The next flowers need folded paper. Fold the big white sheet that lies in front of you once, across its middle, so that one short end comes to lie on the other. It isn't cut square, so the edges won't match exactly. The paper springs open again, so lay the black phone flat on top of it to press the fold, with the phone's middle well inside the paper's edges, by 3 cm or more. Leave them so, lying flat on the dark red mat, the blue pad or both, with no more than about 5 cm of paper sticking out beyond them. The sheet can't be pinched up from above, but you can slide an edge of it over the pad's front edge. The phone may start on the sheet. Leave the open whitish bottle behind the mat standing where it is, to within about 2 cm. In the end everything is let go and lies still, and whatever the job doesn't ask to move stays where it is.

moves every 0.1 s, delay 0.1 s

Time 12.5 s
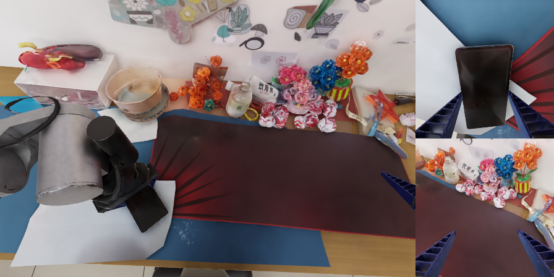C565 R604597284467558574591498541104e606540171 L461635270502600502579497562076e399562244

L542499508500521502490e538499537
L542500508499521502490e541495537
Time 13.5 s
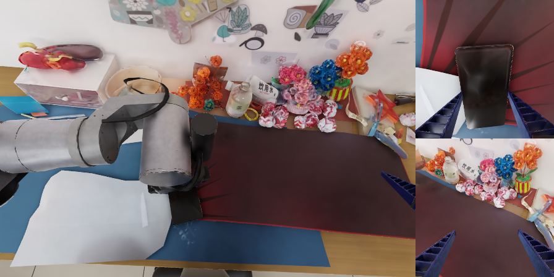C565 R604597284467558574591498541104e606540171 L488637275500600500597500526076e425562265

hold
R490505504498501499500 L500501500500500500517
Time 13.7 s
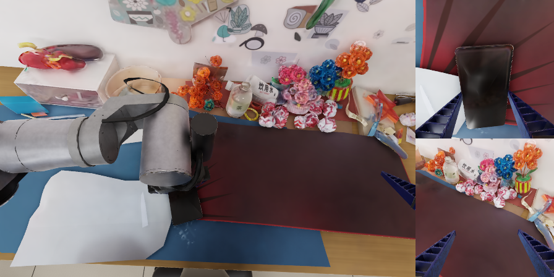C565 R604597284467558574591498541104e606540171 L488637275500600500597500526076e425562265

R479509507496501499500 L500501500500500500517
R461515511493500499500 L499494500500500500514
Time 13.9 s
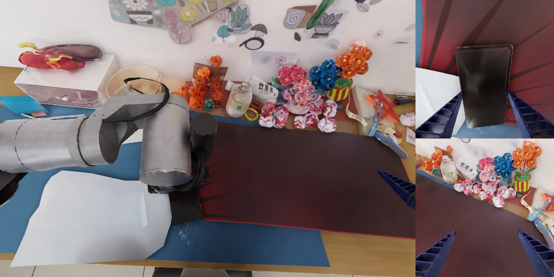C565 R602598285469560574592498540104e607538172 L489637275500600500597500526083e425562265

R452520515491502497500 L498487499
R443521516490501497500 L488481504505505499500e485480506
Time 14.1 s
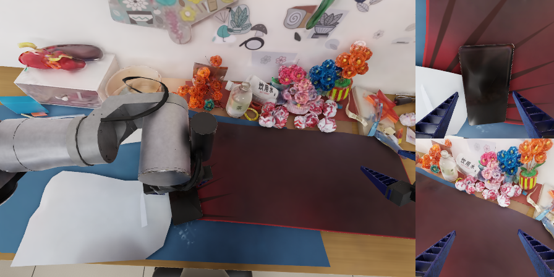C565 R596602287472565571593499538104e611535176 L488636275499600500597501526091e424561266

R441521519490501498500e518538544 L475480507508510499500e471474502
R438521522490501497500e514554557 L454487510513516500460
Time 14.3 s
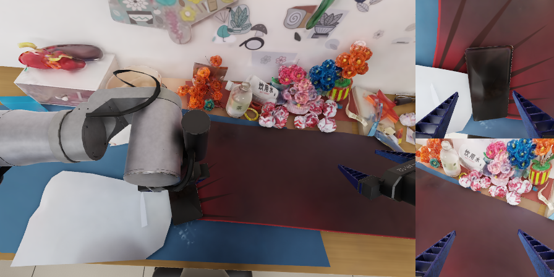C565 R586607289475571566593500536104e615537183 L484632276500600504598499522091e419557266

R438519523492501497500e508556568 L443493513517521499460
R439516517492500498500 L436497508516522499460
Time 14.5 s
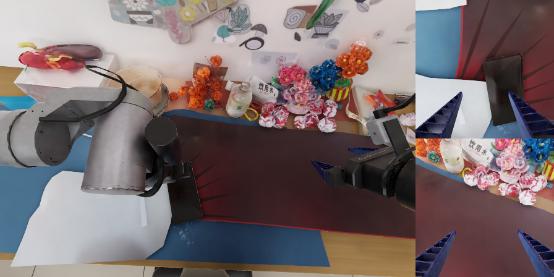C565 R575612294479577561594500533104e618548195 L473629280502599516600497508068e409551262

R441516510490501498500 L438497506516522498460
R442512502493500498500 L438498500517522499460e443459431
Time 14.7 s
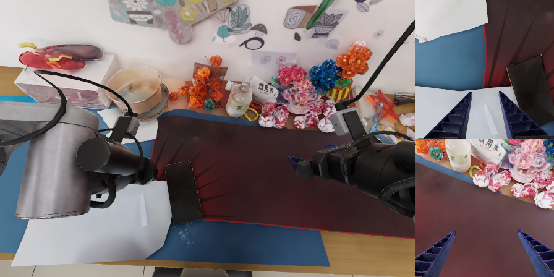C565 R563615296482581555595500531104e616558209 L460628283506596528599496491038e395543252

R443510496495500499500 L438499495516521499470e457452427
R444509487495500500500 L439500485512510499488
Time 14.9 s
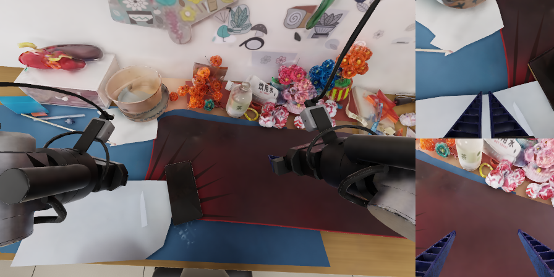C565 R555617297484583553595499530104e612566219 L450628284511592538597498477012e386536241

R446507483495500499500 L436501481509499500500
R447506480494500499500 L440504471506491499500
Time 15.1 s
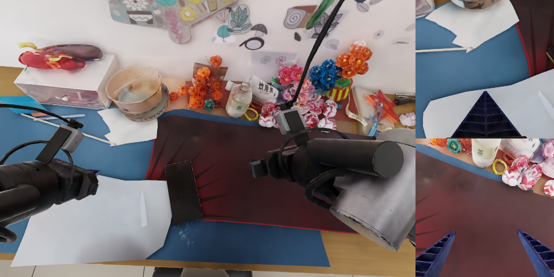C565 R544620294485585550596500529104e604574227 L437627282515587547595500469000e380525227

R447506480495500499500 L439505466504486500500
R449506481495500499500 L443506458504486499500
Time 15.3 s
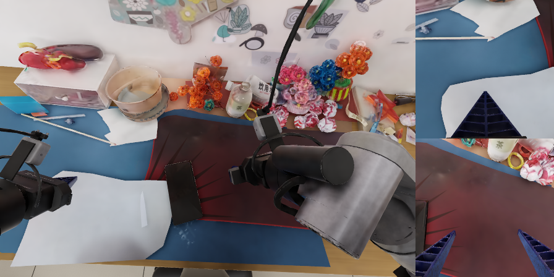C565 R530621289486588546596500528104e592581234 L421627276512583554597501478000e379515218

R449507480495500498500e477477575 L445507454504485499500
R451506482496499497500e473463585 L449508446506488498500
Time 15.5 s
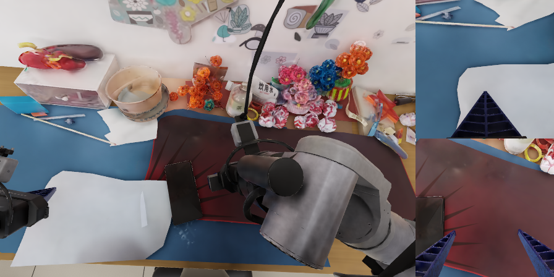C565 R519623284487590541596502526104e583581244 L411627269507581559599501488000e380510215

R453507484497499496500e457467568 L453509441508492498500
R453507486497499497500 L464509445510504497500
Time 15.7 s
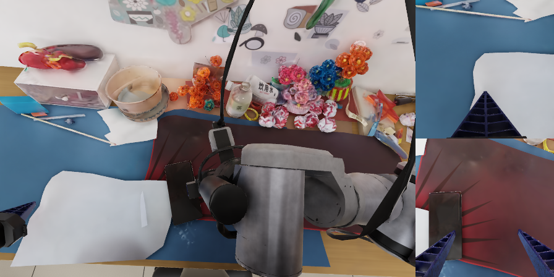C565 R509624279488592538597502525104e577575259 L401628261503577564600500495000e380509213

R474505493498499498500 L482508458506509498500
R475506492497500498500e471492513 L485507458509516498500
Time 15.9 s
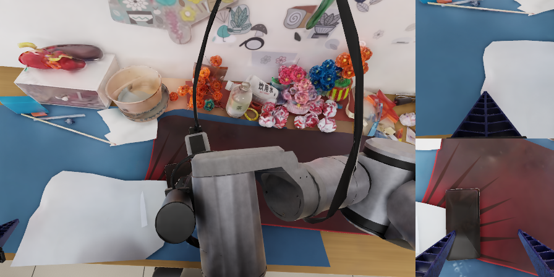C565 R501625277489593536596501526104e567572266 L396629251507572569600498491000e379512211

R475509492e472490514 L490508455514521496500
R478509497 L489512447513522497500
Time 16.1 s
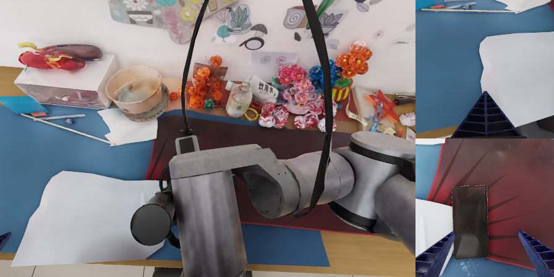C565 R496627274490594534597501526104e562571267 L395630244519564574597497478000e378519208

R485512499 L493511449514523497500e506554466
R484513499 L493510451514522498500e514559464
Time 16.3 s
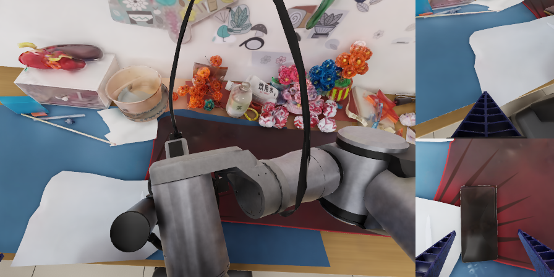C565 R491629274491594534597500526104e558571268 L395632233534555576592497461000e379530202

R491508500e490486512 L491507470509512500500
R498502500e496485513 L495504489502504501500
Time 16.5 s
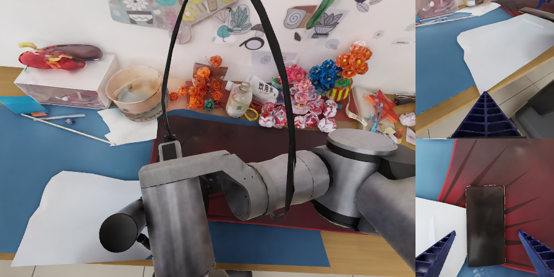C565 R488631273491594533597501526104e555570269 L394633225545547576586499449000e381540196

R501499504 L499500498
hold
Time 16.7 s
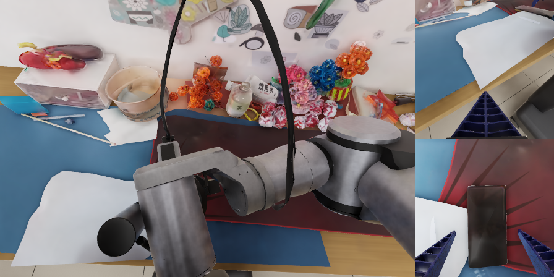C565 R488631274491594534597500526104e554568271 L393634223546547575585501447000e382542195

hold
hold
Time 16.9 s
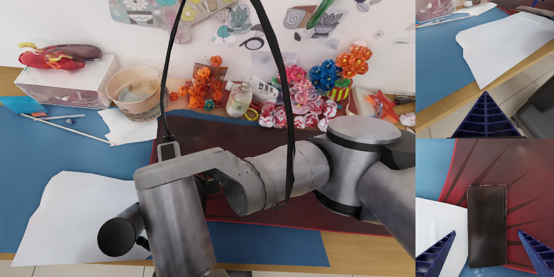C565 R488631274491594534597500526104e554568271 L393634223546547575585501447000e382542195

hold
hold
hold
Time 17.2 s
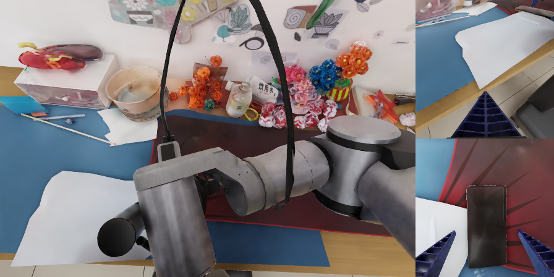C565 R488631274491594534597500526104e555568271 L393634223546547575585500447000e382542195

hold
R500507501500501504486 L500506500
R500515502499501507486 L499512501
R503516498498501504492 L500515502
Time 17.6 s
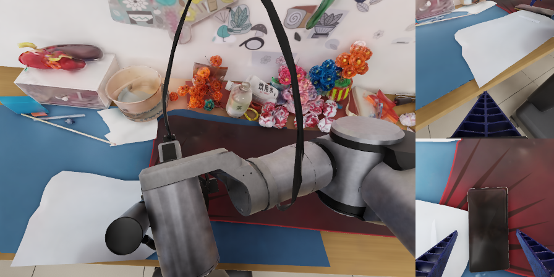C565 R488633275487593534597504525094e557568271 L393635223546547575585500447000e383544195

R502512498e503495504 L499515503
R501508499e499492507 L500513504
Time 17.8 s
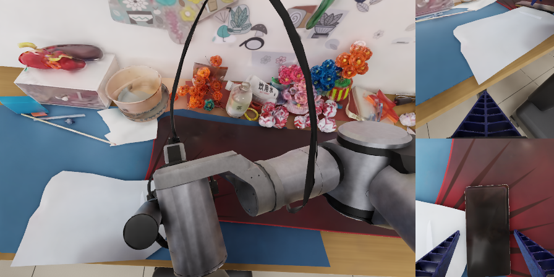C565 R488635274485593534597506525090e559569270 L393638223546547575585500447000e384546194

R502505502 L500510504
R501504500 L500506503
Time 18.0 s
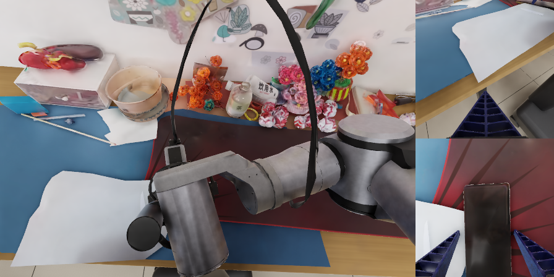C565 R488637274485593533597507525090e559567271 L393641223546547575585500447000e385550194

R501504500 L501503503
R501504499 L500501503
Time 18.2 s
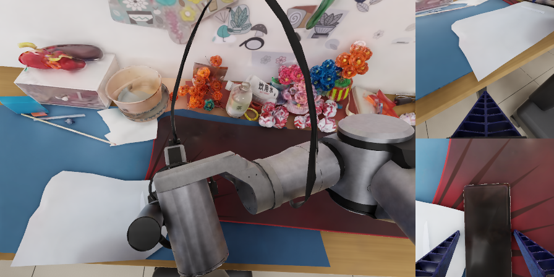C565 R488638274485593533597507525090e559567271 L393642223546547575585500447000e386551193

R502504499e498496503 L500501503
R502504498e498496503 L500500502
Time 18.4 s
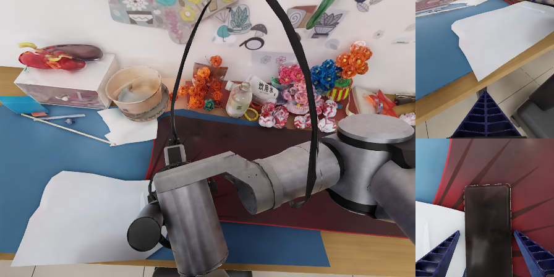C565 R488637275485593534597507525090e559567272 L393643223546547575585500447000e386551193

R502504498 L501500502
R502504498 L501500502
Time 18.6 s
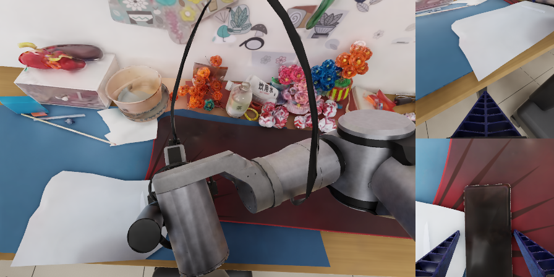C565 R488638275485593534597507525090e559566272 L393643224546547575585500447000e386551193

R502504498 L500500502
R502504498
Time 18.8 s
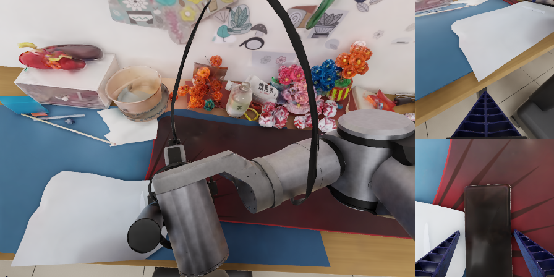C565 R488638275485593534597507525090e559566272 L393643224546547575585500447000e386551193

R502504498
R502504498
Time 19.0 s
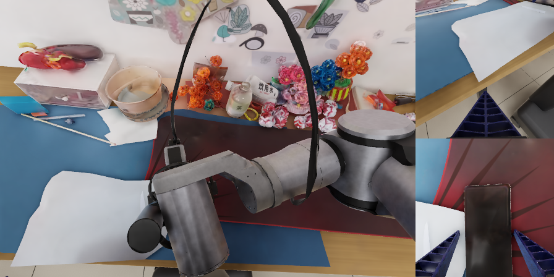C565 R488638275485593534597507525090e559566272 L393643224546547575585500447000e386551194

R502504498
R502503498499500499490
R502502498499500499490
R501501498499500499460 L501501502
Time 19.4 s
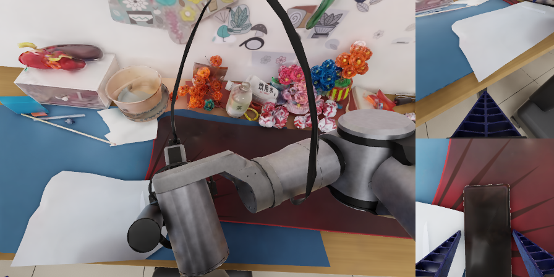C565 R488638275485593534597506525086e559566273 L393643224546547575585500447000e386551194

R502500498499500499460 L501503503
R502500499499500500460e499493505 L503503506
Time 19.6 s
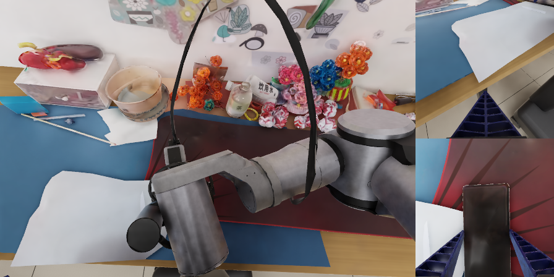C565 R488638274485593533597506525075e559566273 L393643224546547575585500447000e386551194

R502500499500500500460e499492506 L505503508
R502499500501500497460 L506500511
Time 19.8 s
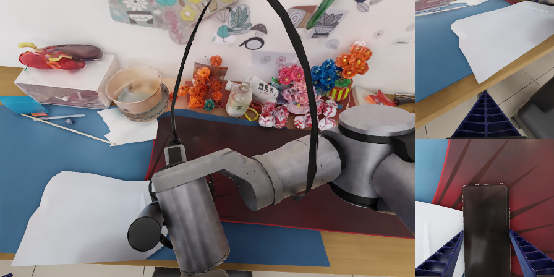C565 R488638274485593533597507525076e558564274 L394644226546547575585500447000e386551194

R501498499501500495490 L507499512
R500499499501500495490 L505494509
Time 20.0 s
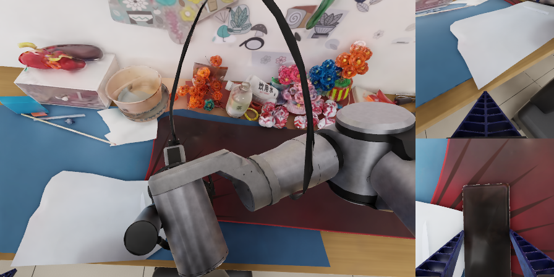C565 R488637274487593534597505525076e557564274 L395644227547547575585500447000e385551195

R500500500501500496490 L503490505
Re491488508 L504489506500503501500
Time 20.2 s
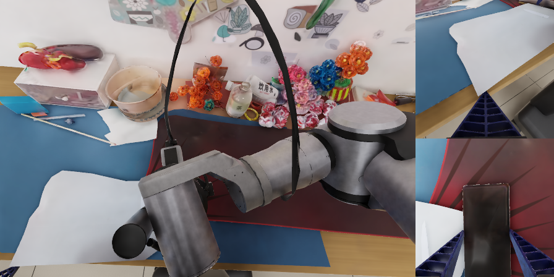C565 R488637274491593535597500525076e554563274 L396642230547547575585500447000e384548197

Re494486509 L506489508500506501500
L508491514500509500500
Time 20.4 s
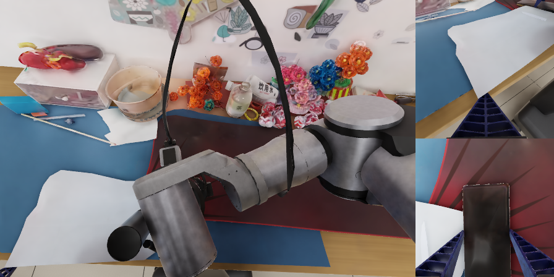C565 R488637274492593535597499525076e552562275 L397640231549547574583501445000e382545198

L511494516500511500500
L506497511500506500500
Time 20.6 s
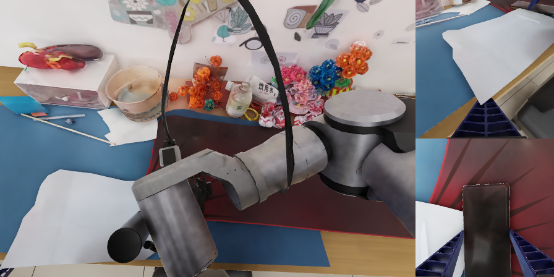C565 R488637274492593535597499525076e552560276 L399639233553547571580501440000e381543200

Re498494504 L501499502
Re498494504 L500500498
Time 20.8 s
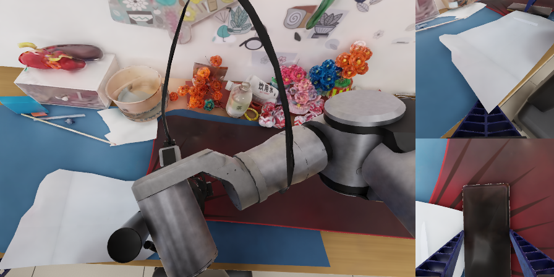C565 R488637274492593535597499525076e552560276 L400638236556547568577501436000e381542202

hold
hold
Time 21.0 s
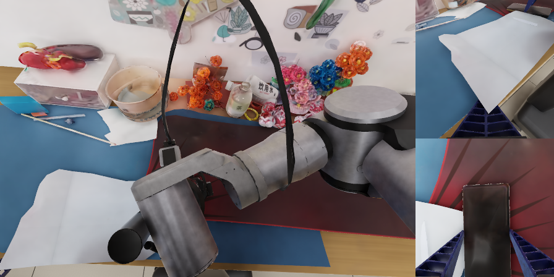C565 R488637274492593535597499525076e552559277 L400638236556547568577501436000e381542202

hold
hold
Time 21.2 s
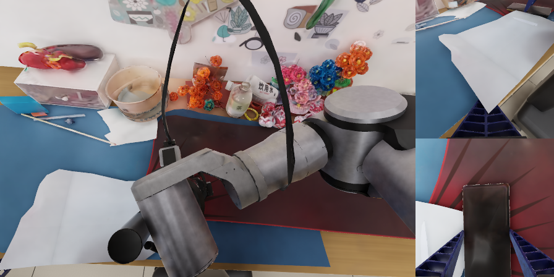C565 R488637274492593535597499525076e552559277 L400638236556547568577501436000e381542202

hold
hold
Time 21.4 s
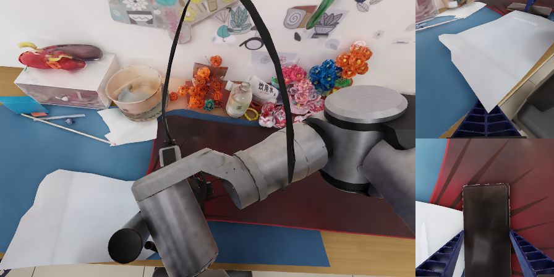C565 R488637274492593535597499525076e552559277 L400638236556547568577501436000e381541203

L501501508500505501500
R500501500 L502501516499511501500
L503500532499519502500
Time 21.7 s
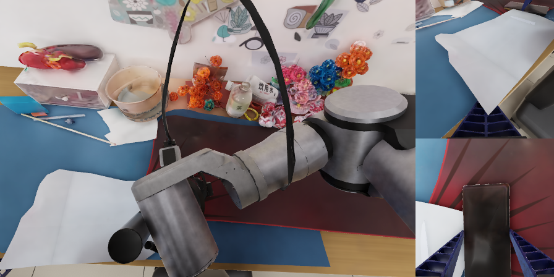C565 R488637274492593535597499525076e552559277 L401638237560548564573500432000e380541204

L505500540499524503500
Re497491505 L506499546501525504500
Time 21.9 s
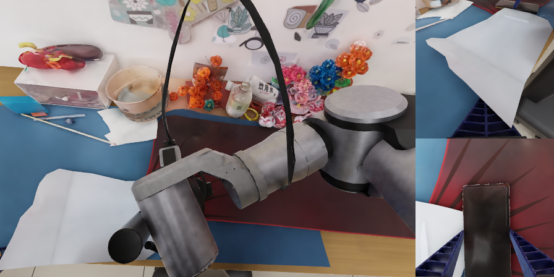C565 R488637274492593535597499525076e552559277 L402638243569550553562499421000e380541210

Re496490505 L508500543500525504500
L512499541500523503500
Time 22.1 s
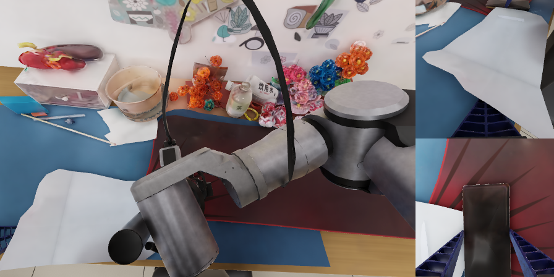C565 R488637274492593535597499525076e551558277 L403638250574551543550500413000e380541215

L513498540501520502500
L516499536501518502500
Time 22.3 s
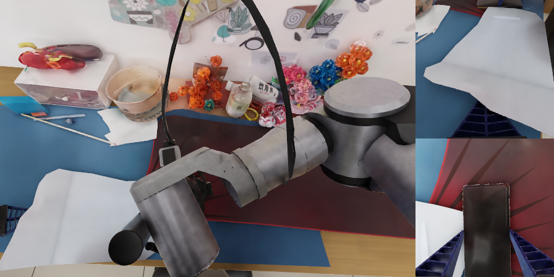C565 R488637274492593535597499525076e551557278 L407638259581553526531499405000e382544225

L518499534501516502500
L519497524501510501500
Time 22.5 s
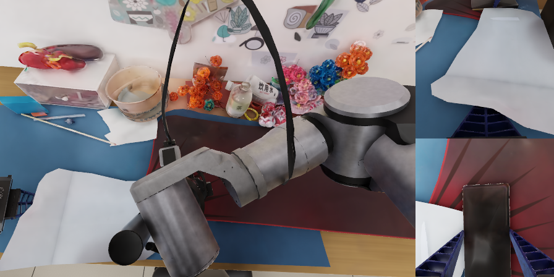C565 R488637274492593535597499525076e551557278 L409638265582554518521500402000e384546230

Re498493504 L520496515501506500500e505491519
Re498493504 L512498504500503500500e503492513
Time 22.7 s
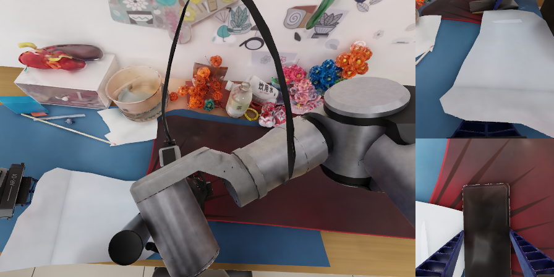C565 R488637274492593535597499525076e551557278 L414638271583555511513501401000e386546236

L504500501
hold
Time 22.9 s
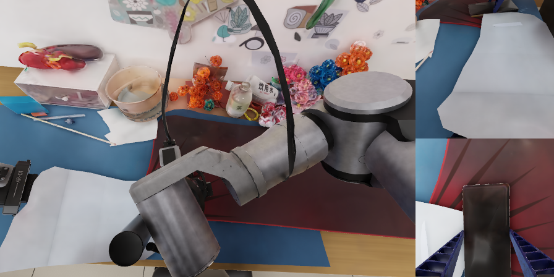C565 R488637274492593535597499525076e550555279 L416637272583555510511501401000e386544238

hold
hold
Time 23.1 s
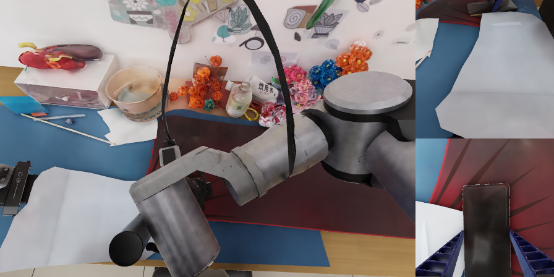C565 R488637274492593535597499525076e550555279 L416638271583555509511500401000e386544238

L505488501501501494500
L508476500501502489500
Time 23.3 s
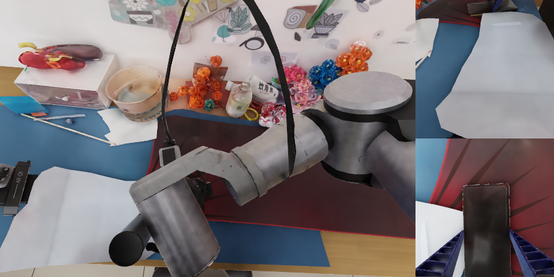C565 R488637274492593535597499525076e550555279 L416638272583555509511500401000e386544238

L512472499501502487500
L516471499501501487500
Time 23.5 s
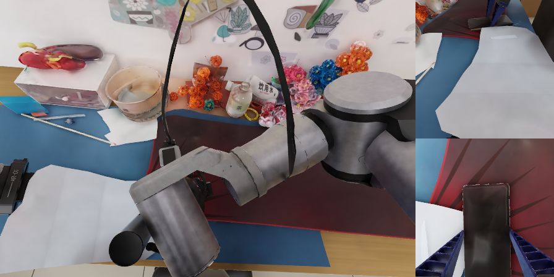C565 R488637274492593535597499525076e550555279 L418632271588548508509500400000e387545238

L523474495501500487500
L528476491501499488500
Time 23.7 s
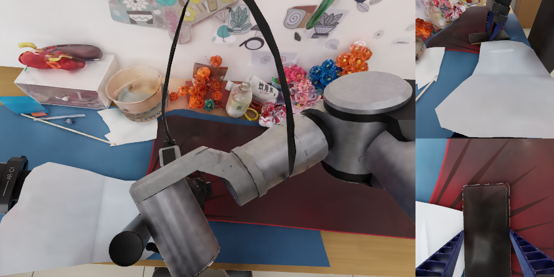C565 R488637274492593535597499525076e550555279 L421626271592539508508501400000e387546238

L532484483500498492500
L533490479500496495500
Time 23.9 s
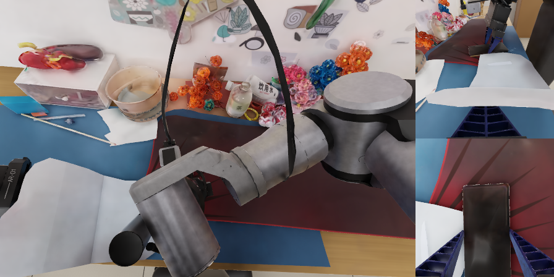C565 R488637274492593535597499525076e550555279 L426621270595531509509501400000e386544237

Re498494503 L534496475499496499500
Re498493503 L533501474499496504500
